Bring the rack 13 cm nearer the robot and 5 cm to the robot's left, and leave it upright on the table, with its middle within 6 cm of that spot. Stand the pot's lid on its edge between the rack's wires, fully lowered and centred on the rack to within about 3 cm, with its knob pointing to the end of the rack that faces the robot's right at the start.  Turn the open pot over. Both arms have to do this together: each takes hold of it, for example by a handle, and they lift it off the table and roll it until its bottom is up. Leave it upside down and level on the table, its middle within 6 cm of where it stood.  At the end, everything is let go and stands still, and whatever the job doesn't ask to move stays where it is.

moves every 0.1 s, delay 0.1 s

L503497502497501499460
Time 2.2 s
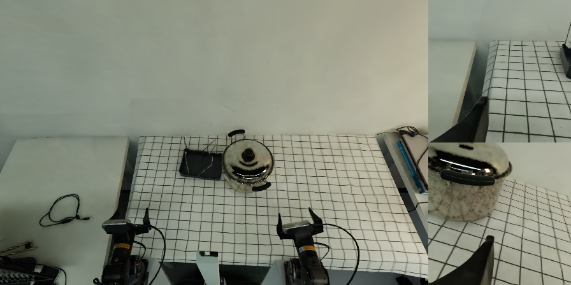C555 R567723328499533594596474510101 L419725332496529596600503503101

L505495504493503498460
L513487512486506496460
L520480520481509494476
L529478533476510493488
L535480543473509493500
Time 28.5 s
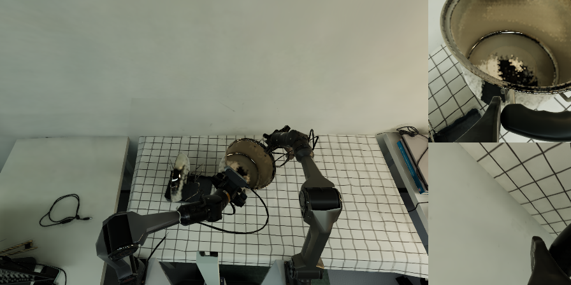C555 R556722404470577556427519434024 L513713352535565568567533433081

R518488436491515533500 L479463470531532525490
R513502435491512531500 L480474469530532525490
R509512436491509528500 L480481469529533525490
R505521436493505524500 L480490472528532524490
R503526435494503521500 L479496473527532524490
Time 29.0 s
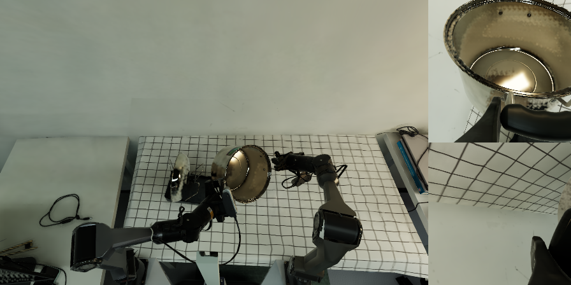C555 R556723377446566552418473449023 L503706341547553571518573434081

R498530434497500516500 L476501478526529524490
R495533433498498513500 L473504482527528525490
R488534433500494509500 L471505487527525524490
R483534433503490506500 L469505491527522523490
R477530436507484503490 L470503494526519521490
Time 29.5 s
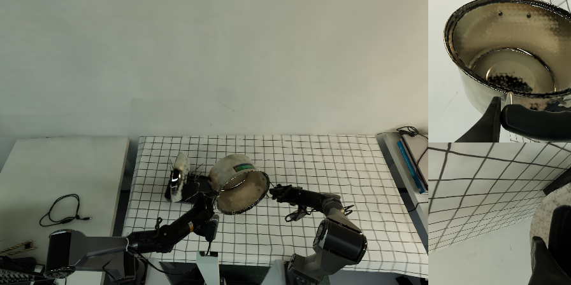C555 R552735351432557547427452451023 L495710332559548565477587456081

R472527438512479502490 L471501496525517519490
R471520446519472498490 L477496492525518517490
R471514451526466495490 L480492490525519515490
R476508464533463491490 L487490485525520513490
R481507473538461488490 L492491481524521511490
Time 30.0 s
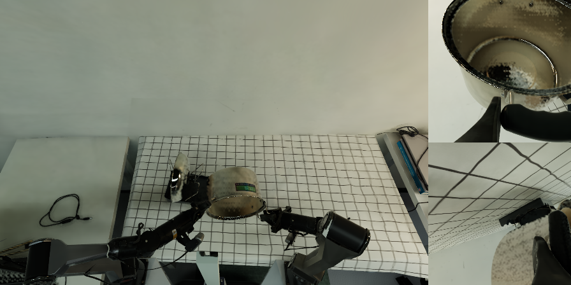C555 R539744330419548533448466422019 L485712327568543559453588490081

R488506486541463485489 L497495476521522510490
R493506496543465484491 L501499471519523510490
R499505508544469484493 L505507465516525510490
R502504518546471484495 L507514459514527511490
R503501524547471484500 L507521456512528513490
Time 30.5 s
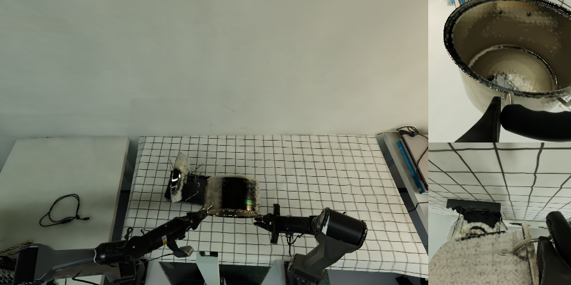C555 R534745326415549520485514402012 L483711321576538553447583516081

R501498527549470485500 L506526455511528514490
R499492529549470487505 L505531457510527515490
R496487529549469488500 L503536458510527516490
R492483526548467488500 L501538463511525518490
R490480525549465488500 L500540466512525520490
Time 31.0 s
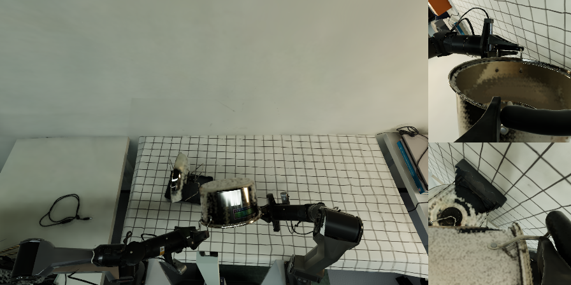C555 R533743337417553519527566430012 L484720308582545535443572540081

R490480524549462488507 L500540474515524522490
R491482522549460488500 L499541482515522524490
R495488522548458486508 L500542493516519526490
R499494524546458485500 L501541502517516527490
R507502532544459484509 L506539517518513528490
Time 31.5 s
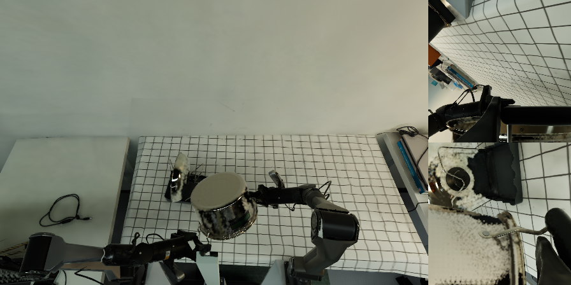C555 R529736349419557513556582491016 L485733305572562529435547560081

R513507539543461482500 L509537530519511529490
R522509550541467483509 L516533543518510528490
R528509558538473484500 L521531551516508526490
R532509565534480487500 L528526558513506521490
R535507569530484489500 L533522561511504517490
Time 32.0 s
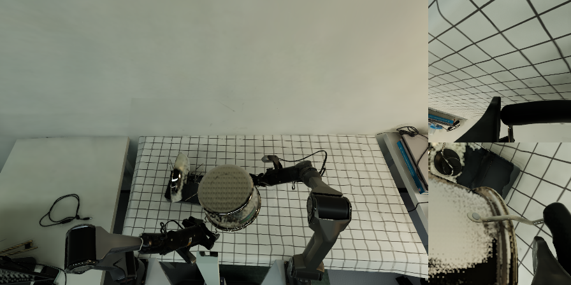C555 R535738370425565513563564544021 L492747324549577540427512567081

R535508569527488491500 L533516560510503512490
R535509566525491493500 L534511557509503508490
R532511558523493494500 L530505549508503504490
R530512553521494494500 L529500542507503501490
R524510543519495495500 L525495531505503499490
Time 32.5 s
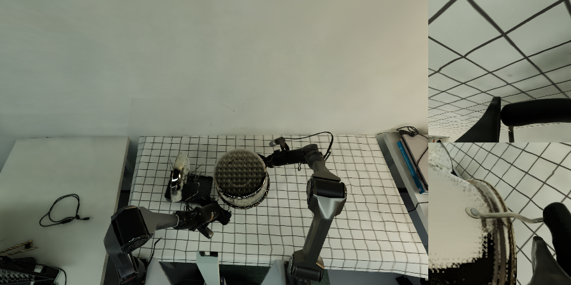C555 R546741392425563521561553559022 L503754346539579547425498566081

R521509536518496494500 L523491523504503497490
R517506524515497494500 L519488511503503496490
R514505516514496493500 L517486501502503495490
R512504512513496493500 L516485496501502495490
R512503511512496492500 L516485495500502495490
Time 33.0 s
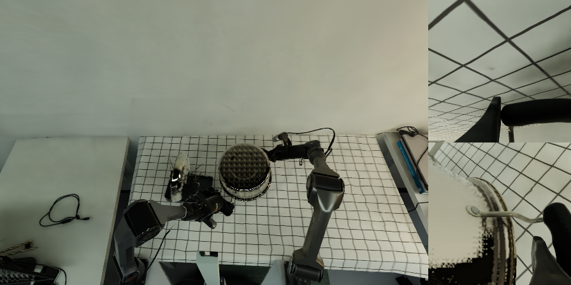C555 R549743400424560525560550562022 L505757355538578550426493567081

R512503510512497492500 L516485495500503495490
R512503510512497492500 L516485495501503495490
R511503509511497493500 L515486494501502495490
R509503508510497493500 L513487495501502495490
R507502508508498495500 L511489496500502496490
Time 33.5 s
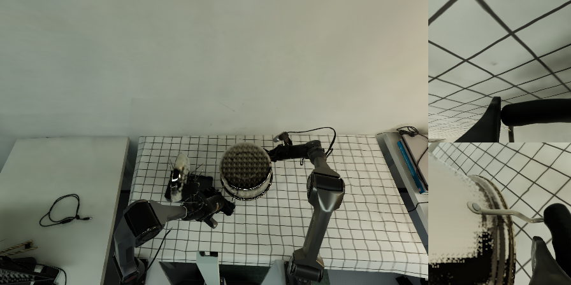C555 R551744401425561526560545566023 L506755355539577550426494567081

R505501507506500496500 L508492497500502497490
R502500505503501498500 L506495497
R500500503 L505498496
R500500503 L504499496
R499500503 L504500496
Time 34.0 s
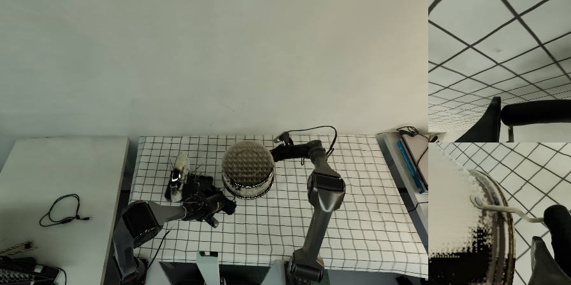C555 R552744401427563527560540569023 L507753355540576551426494567081

R499500502 L504500496
R499499502 L504500496
R500499502 L503500496
R499499502 L503500496
R499499502 L503500496
R499499502 L503500496
R499499502 L503500497
R499499502 L503500497
R499499502 L502500497
R499498503 L502500498
R499498503 L502500498
R499498503 L502500498
R498498503 L501500498
R498497503
R498497503
R499503506502500501500 L502504500499500501490
R500509509501500502500 L504508501499499501490
R500519514501499503500 L506515503497498501490
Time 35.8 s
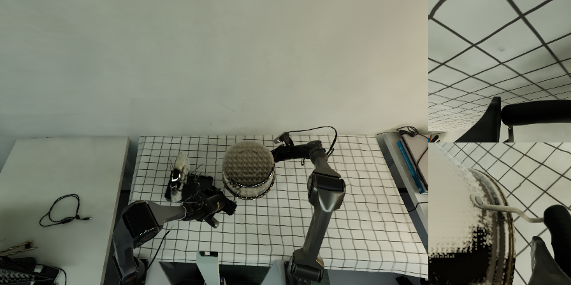C555 R553746401427563526560541568023 L508754355540577550426496567081

R499526517502499504500 L508520505496497501490
R499525518503499504500 L507520505496497501490
R498522518503500504500 L507518505496497500490
R497515518504500503500 L506514505497497499490
R497510518505500503500 L506511505497497499490
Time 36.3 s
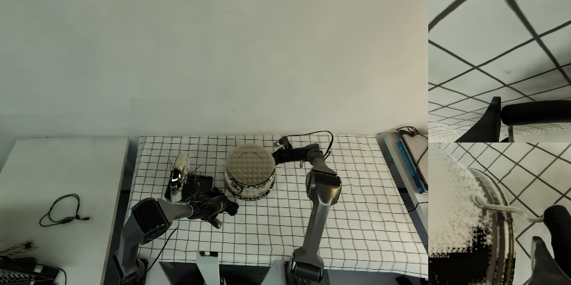C555 R554758404424561522557546568023 L510762356537580548424496565081

R497504516506501503500 L505507504497497498490
R497500516506501502500 L505504503498498498490
R497497514506501502527 L504502501498497498520
R496495513506501501527 L503502501498497498520
R496492511504502503516 L502503500498498498516
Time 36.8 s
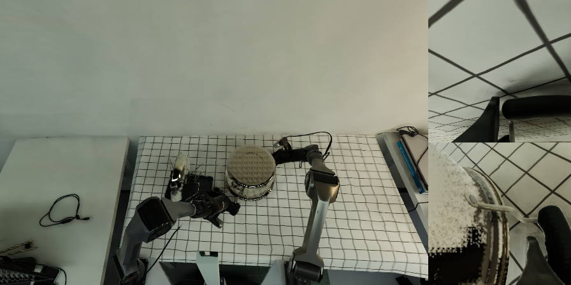C555 R555762407425561524557542571040 L513761356539579546424500565090

R495493504497503505500 L484516504499497506500
R495493504496503505500 L481519505501499508500
R496492505495503505500 L481519505501500509500
R495492503495503505500 L478519504501499509500
R492492496495500506500 L465522509502494511500
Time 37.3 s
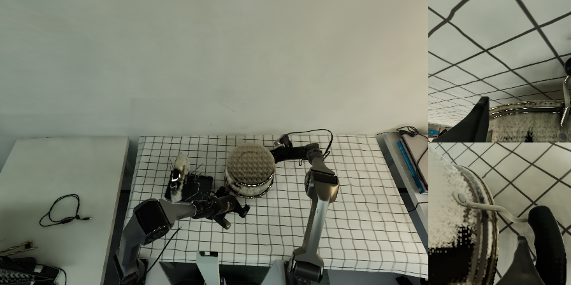C555 R557761412427561530561537570049 L522756351550576541429509570100

R490492491495498506500 L456513509502490511500
R489492489495497506500 L451505505503490511500
R489492489495497506500 L447496501504490511500
R489492489495497506500 L444492500504488511500
R490492490495497506500 L445499502503488512500
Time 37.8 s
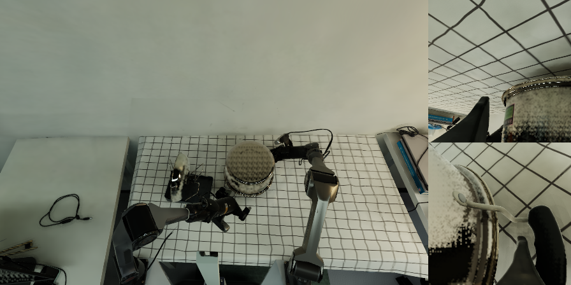C555 R557761413427562531561537570049 L519743346555572543431510571100

R491493490495497506500 L446509505502488513500
R492493491495498505500 L450523510500488515500
R492493491496498505500 L454531514499488516500
R493494492496498505500 L456536516499488516500
R495495494498498504500 L457536516499488516500
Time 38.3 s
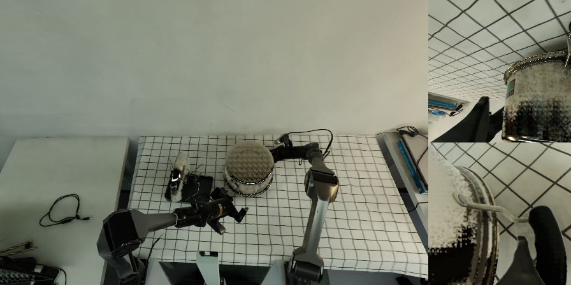C555 R556761411426560529560541569049 L516736344556570545430510571100

R497496497 L458536516499488515500
L458536517499489515500
R502503501 L463531515499490513500
R502504501 L473521513501492510500
R502504501 L484511509501495507500
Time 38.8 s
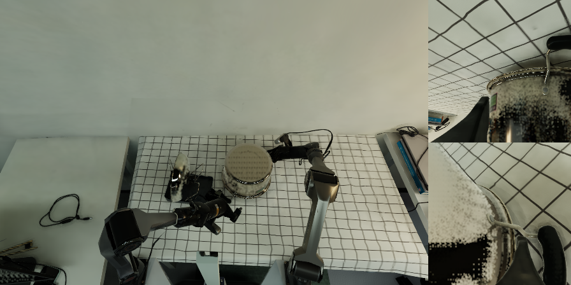C555 R554759410423558527557544570049 L508744346545576548424504565100

R502504501 L492505506501497504500
R502504501 L497502502
R502503500 L499500501
R501503500
R500503499
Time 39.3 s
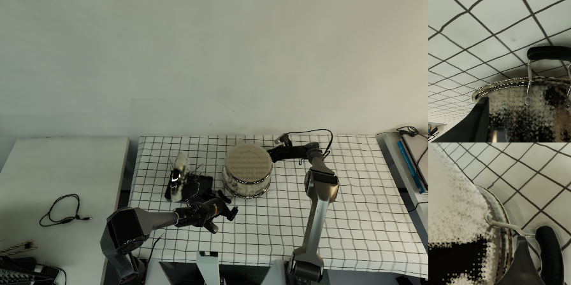C555 R555759411424558528558543570049 L506745348541577549423500564100

R500502499
R500502499
R500502499
R500502499
R500502499
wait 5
R501498500
R503496500500501499500
R508489500
